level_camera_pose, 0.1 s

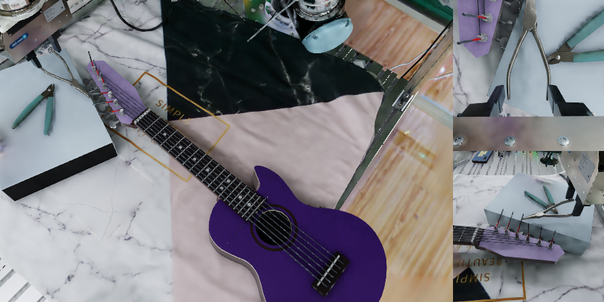R -335 637 545, 0 100 2, -57 1 -82, 48. Camera 758, 5 88 47, 100 -6 0
R416659386500600502443501418048

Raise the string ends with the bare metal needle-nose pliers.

R422655388499600503439502421025
